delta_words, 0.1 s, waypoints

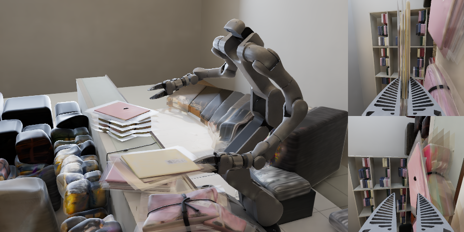R -158 686 2322, -85 19 -50, 17 98 9, 53. L 96 756 1426, -90 -13 -41, -12 99 -5, 16. Camera 918, 0 34 94, 100 0 0

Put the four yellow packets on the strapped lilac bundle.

R near 1 tipaway 0 open 2 L right 18 near 19 ccw 6 tipright 1 close 16
